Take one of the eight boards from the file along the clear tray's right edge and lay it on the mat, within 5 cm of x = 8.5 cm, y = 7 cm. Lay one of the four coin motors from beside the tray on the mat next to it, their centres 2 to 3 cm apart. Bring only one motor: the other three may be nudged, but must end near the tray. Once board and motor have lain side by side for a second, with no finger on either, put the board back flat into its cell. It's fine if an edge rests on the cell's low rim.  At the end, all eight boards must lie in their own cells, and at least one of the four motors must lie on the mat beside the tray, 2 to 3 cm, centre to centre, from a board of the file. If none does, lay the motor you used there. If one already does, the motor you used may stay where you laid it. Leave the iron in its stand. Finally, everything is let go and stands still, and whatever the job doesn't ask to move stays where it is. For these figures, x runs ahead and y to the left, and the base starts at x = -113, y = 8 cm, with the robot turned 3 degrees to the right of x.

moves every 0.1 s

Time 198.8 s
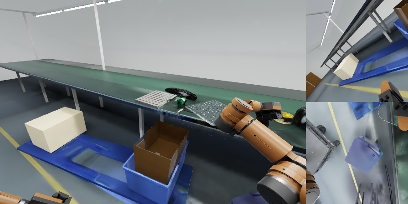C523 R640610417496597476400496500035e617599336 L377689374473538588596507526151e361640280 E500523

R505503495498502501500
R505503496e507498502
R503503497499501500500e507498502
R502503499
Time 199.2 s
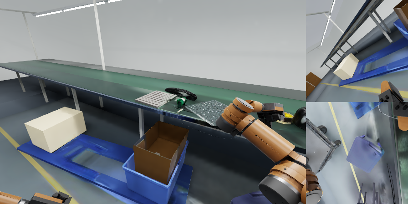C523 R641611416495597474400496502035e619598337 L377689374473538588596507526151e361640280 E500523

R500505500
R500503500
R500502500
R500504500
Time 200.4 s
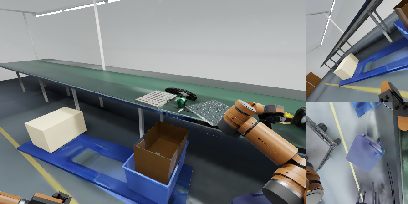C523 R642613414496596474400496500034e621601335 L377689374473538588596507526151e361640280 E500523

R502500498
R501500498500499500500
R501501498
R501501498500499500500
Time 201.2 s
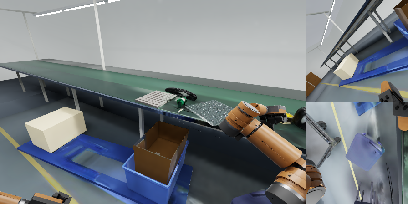C523 R643613412497596474400496497034e623603334 L377689374473538588596507526151e361640280 E500523

hold
hold
hold
hold
R500497500
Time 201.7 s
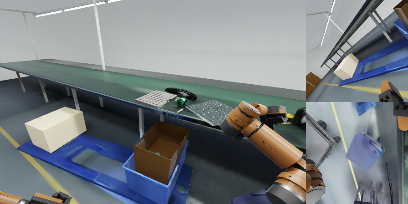C523 R643613412497596474400496497034e624603334 L377689374473538588596507526151e361640280 E500523

R500494500
R501496503504493501500
R502498505507487501500
R503499504507486501500
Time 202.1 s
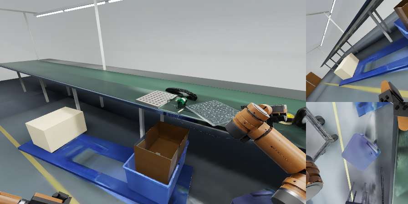C523 R643611413499598480401496483034e629607331 L377689374473538588596507526151e361640281 E500523

R503500504507486501500
R502501502504492500500
R502501501504493500500
R502500503506489501500
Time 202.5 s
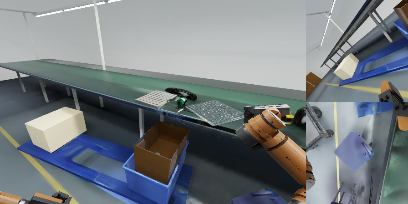C523 R644610415501599488405497468034e636614325 L377689374473538588596507526151e361640281 E500523

R503501502504492501500
R502502502504493500500
R502502502505492500500
R503502501504492501500
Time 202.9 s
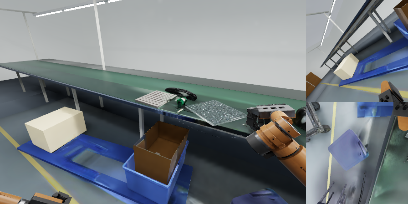C523 R645610416501600496410499456034e643618319 L377689374473538588596507526151e361640281 E500523

R502501502502494500500
R502502501502496500500
R501502502503495501500
R501502502503495500500
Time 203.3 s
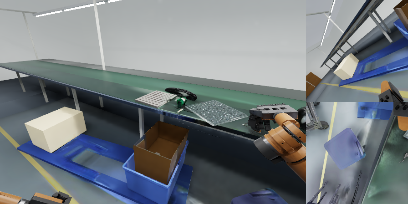C523 R645611417501600500414500449035e648620315 L377689374473538588596507526151e361640281 E500523

R501502501503495500500
R502502501502495500500e515502489
R502502501501496500500e513501493
R501502501502496500500
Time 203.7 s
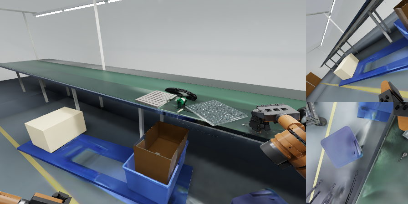C523 R645611418500600503418502443035e653621311 L377689374473538588596507526151e361640280 E500523

R501502501503496500500
R502502501502496500500
R502502501502495500500
R502502501503495500500
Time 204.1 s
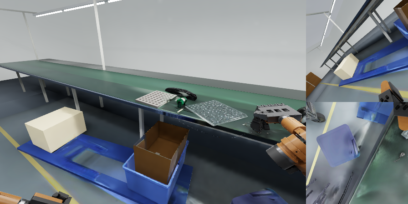C523 R646612418500600507422504437035e657622307 L377689374473538588596507526151e361640281 E500523

R502502501502495500500
hold
hold
hold
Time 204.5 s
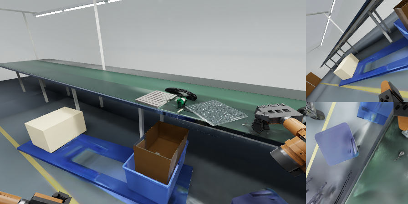C523 R646612419500600508425505435035e659623304 L377689374473538588596507526151e361640281 E500523

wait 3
R500502500501500500493
R500503500502500500493
R501504500502500500500
R501503500
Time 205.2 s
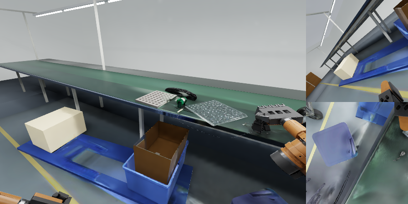C523 R646613419500599511425507435027e659624303 L377689374473538588596507526151e361640281 E500523

R500503500
R500503500
R500502500
R500502500
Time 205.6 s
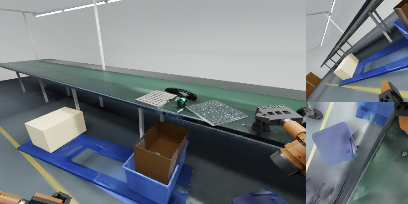C523 R646614419500599511425507435027e659624302 L377689374473538588596507526151e361640281 E500523

R500503500
R500502500
R500502500501500500495
R500502500501500500495
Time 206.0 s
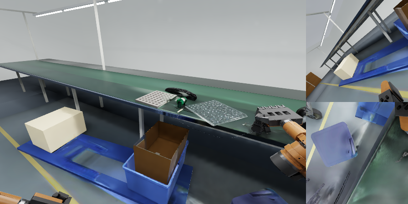C523 R646614419500599511425507435022e659624302 L377689374473538588596507526151e361640281 E500523

hold
hold
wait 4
R500501500494500501500
R500502500489500501500
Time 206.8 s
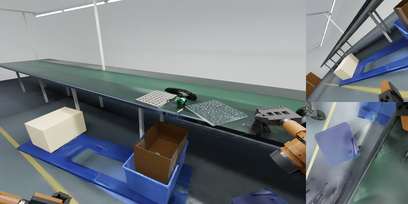C523 R646615418499600505425502434022e659623304 L377689374473538588596507526151e361640280 E500523

R499499499494499501500
R498498498
R498500496500497500500
R497501495500494499500
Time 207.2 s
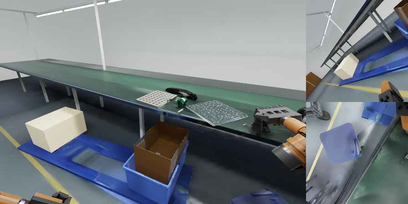C523 R645615417498600502427500431022e661621305 L377689374473538588596507526151e361640281 E500523

R498501496500494500500
R498500497500495500500
R499500497500495500500
R499501497500495500500
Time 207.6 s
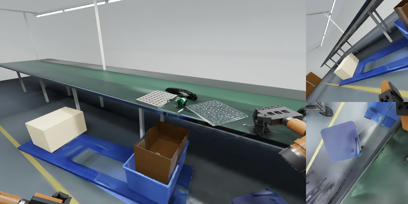C523 R644615416498600501433500425022e665620302 L377689374473538588596507526151e361640281 E500523

R499501497500496500500
R499500497500497500500
Re511495496
R499500499500498500500e511494496
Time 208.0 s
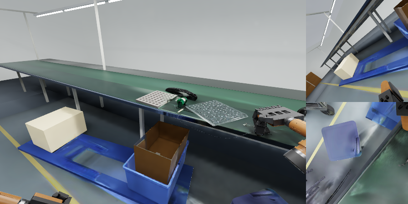C523 R644615415498600501437500423022e669619301 L377689374473538588596507526151e361640281 E500523

R500501498500497499500
R499501498500497500500
R499501498500497500500
R499500498500497500500
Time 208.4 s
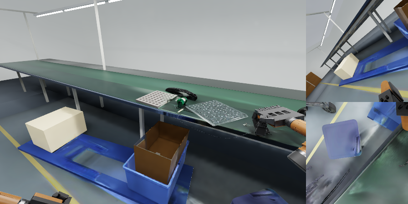C523 R643615414498600501440500420022e672617299 L377689374473538588596507526151e361640281 E500523

R499500498
R499500498500498500500
R499501498e509495496
R500501498500498500500e509495496
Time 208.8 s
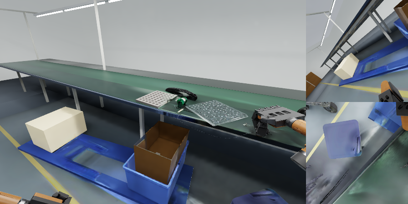C523 R643615413498600501443499418022e674616298 L377689374473538588596507526151e361640281 E500523

R500501498
R499500499
hold
hold
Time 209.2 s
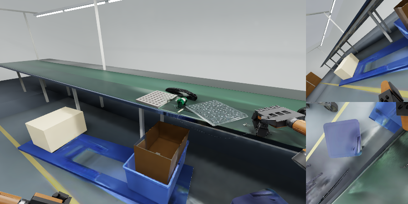C523 R643615413498600501443500418022e675616297 L377689374473538588596507526151e361640281 E500523

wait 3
R499500501
hold
R499501501
R498501502
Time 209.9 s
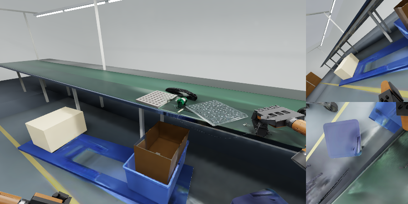C523 R642615413498600501443500418022e675616298 L377689374473538588596507526151e361640281 E500523

R498500502
R498500500
R498501499
Re504498499
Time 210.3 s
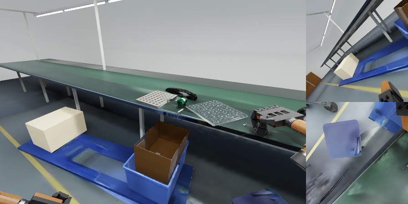C523 R641615413498600501443500418022e674616298 L377689374473538588596507526151e361640281 E500523

R498500500e504497499
R498500500
hold
hold
